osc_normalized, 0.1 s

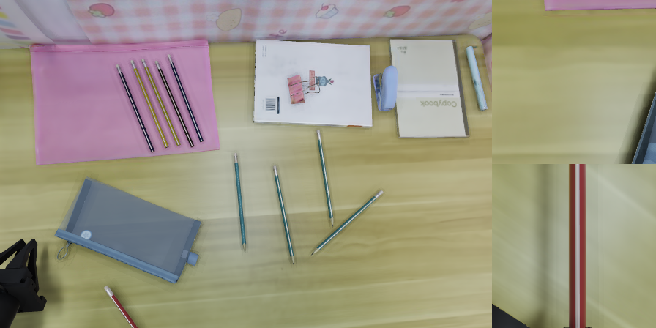R 183 64 55, 48 12 -87, 56 -81 20, 6. L 386 268 68, 76 -1 -65, -2 -100 0, 14. Camera 403 -47 624, 17 -7 -98, -6 -100 6

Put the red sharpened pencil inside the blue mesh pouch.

[0.068, 0.023, -0.039, -0.015, -0.007, 0.008, 0.99, 0.000, 0.000, 0.000, 0.000, 0.000, 0.000, 0.71]
